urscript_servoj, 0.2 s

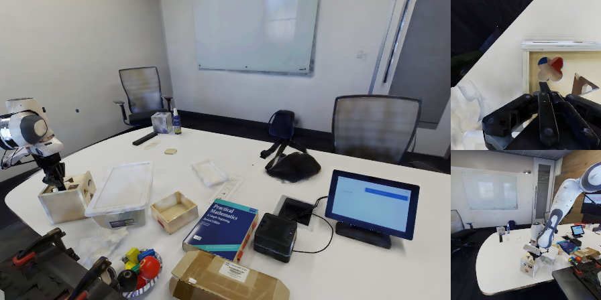R joints 46 32 -1 -132 -1 164 93, 361 357 142, 0 0 -100, 75 66 0, 0. Camera 47 -533 647, 78 42 -46, 47 -88 -3
servoj([0.7991, 0.5618, -0.0218, -2.3123, -0.0160, 2.8703, 1.6196])
rq_move(255)

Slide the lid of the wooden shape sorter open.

servoj([0.7913, 0.5875, -0.0173, -2.3013, -0.0210, 2.8834, 1.6030])
rq_move(254)
